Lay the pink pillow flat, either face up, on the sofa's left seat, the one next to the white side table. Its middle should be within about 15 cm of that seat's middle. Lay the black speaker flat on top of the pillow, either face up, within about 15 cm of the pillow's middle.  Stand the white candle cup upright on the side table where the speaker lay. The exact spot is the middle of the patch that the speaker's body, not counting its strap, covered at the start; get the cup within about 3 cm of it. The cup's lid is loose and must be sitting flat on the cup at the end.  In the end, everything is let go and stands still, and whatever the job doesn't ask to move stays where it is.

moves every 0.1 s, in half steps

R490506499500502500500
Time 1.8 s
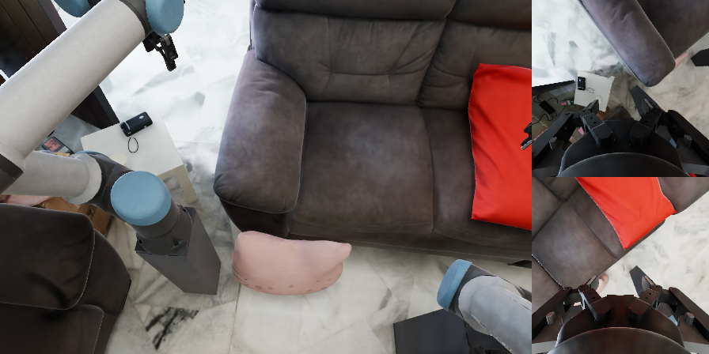C561 R653654348502600502569500428085 L436643417500600502569501428085

R478514496502504501500
R450532493504508501500
R424550488503514503500
R387574483505520503500
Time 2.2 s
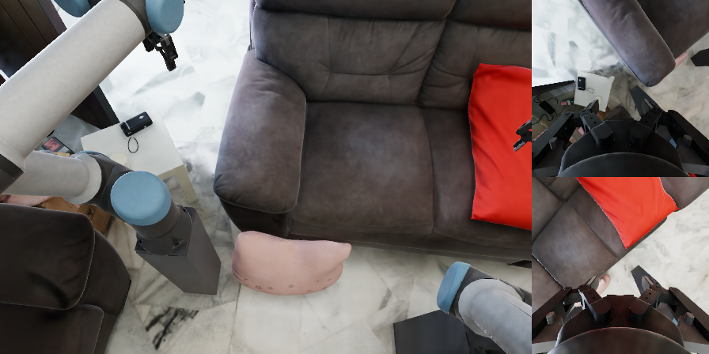C561 R650656348502600504567501426085 L436643417500600502569501428085

R357592477507524506500
R333608473509528506500
R318618469509532506500
R310622467511534507500
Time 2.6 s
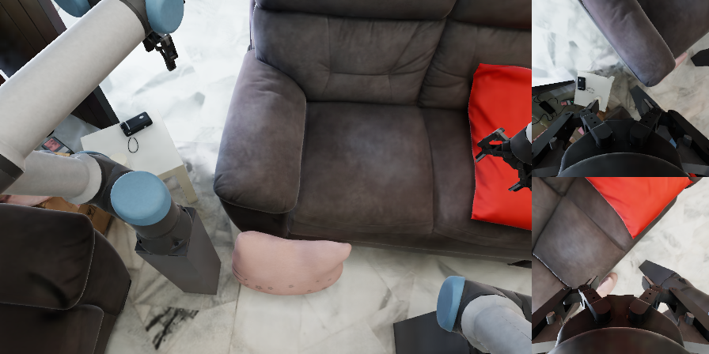C561 R630669346501600507558506419085 L436643417500600502569501428085

R304626465511534507500
R304626465511534507500
R303628463511534507500
R303630463509534506500
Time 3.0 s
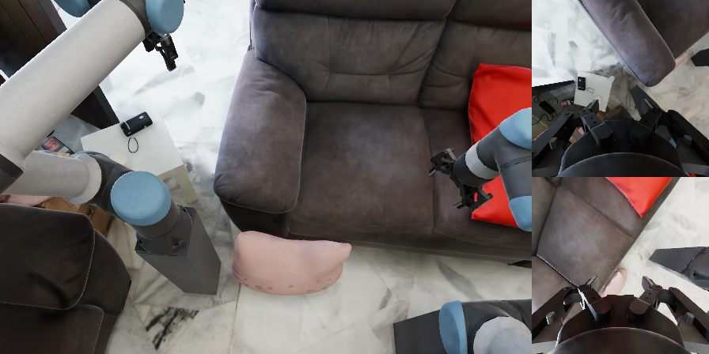C561 R607683343499599513545512412085 L436643417500600502569501428085

R303630461509534506500
R305630461509534506500
R305630461509534506500
R307632462509534504500
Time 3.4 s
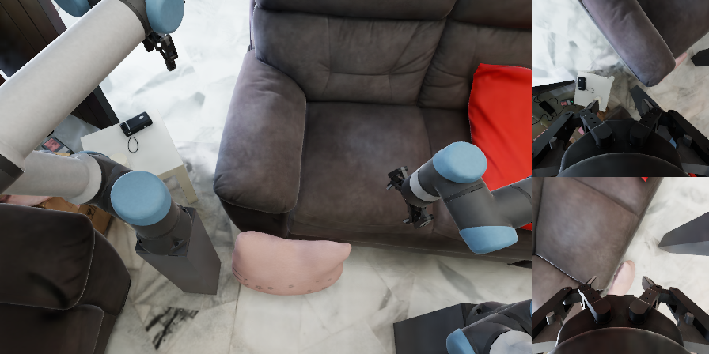C561 R583697340499599517532516407085 L436643417500600502569501428085

R311634463509534504500
R317638465509532504500
R320640467509532504500
R329644474509530504500
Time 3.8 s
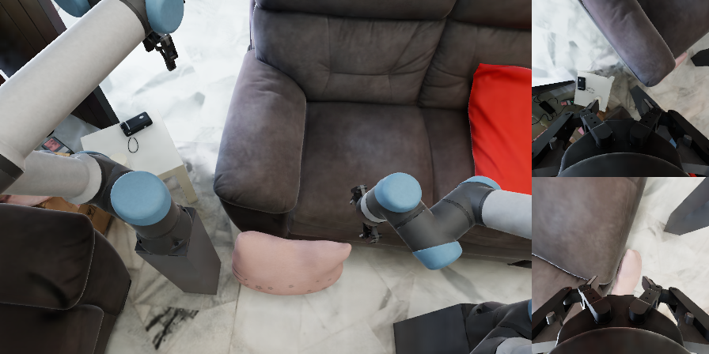C561 R560713337499598521518521404085 L436643417500600502569501428085

R336650478509528504500
R347656485509524504500
R356662489507522504500
R369670497505520503500
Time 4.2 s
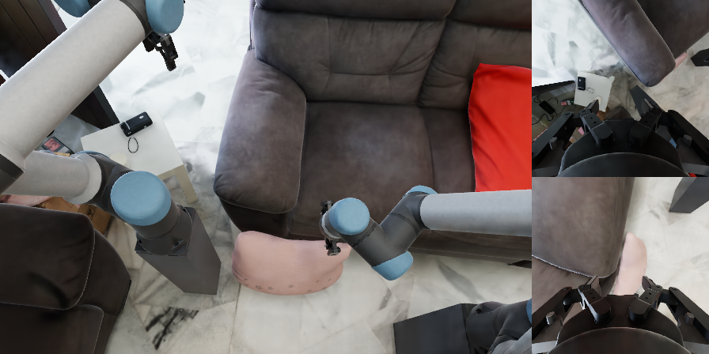C561 R541731335500597525507525403085 L436643417500600502569501428085

R378678501505518503500
R391686507504514501500
R400692511504512501500
R413698515504510501500
